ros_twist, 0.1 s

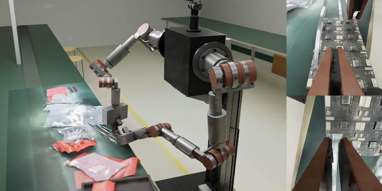R 423 -211 29, 3 -7 -100, 92 39 0, 6. L 416 -105 24, 34 -81 -47, -92 -38 -1, 0. Base. Camera 842 1459 858, -31 -89 -34, -94 33 0

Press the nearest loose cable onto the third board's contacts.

right_twist: {linear: {x: 0.019, y: -0.022, z: -0.006}, angular: {x: 0.55, y: 0.25, z: -0.04}}
right_gripper: {position: 0.001}
left_twist: {linear: {x: 0.000, y: 0.000, z: 0.000}, angular: {x: 0.00, y: 0.00, z: 0.00}}
left_gripper: {position: 0.000}
cmd_vel: {linear: {x: 0.000, y: 0.000}, angular: {z: 0.00}}
